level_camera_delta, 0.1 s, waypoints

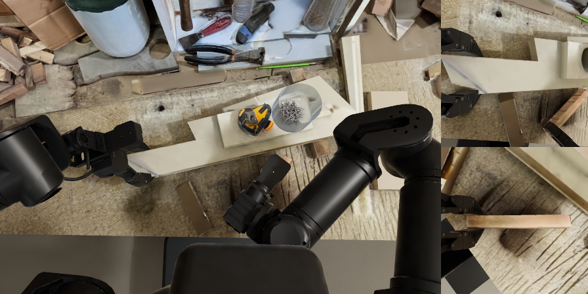R 40 829 29, 0 100 0, 79 0 -61, 26. L -219 782 155, 33 94 7, 23 -1 -97, 62. Camera 854, -4 97 25, 100 4 0

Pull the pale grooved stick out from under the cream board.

R501500498500503500474 L501500500501500499459
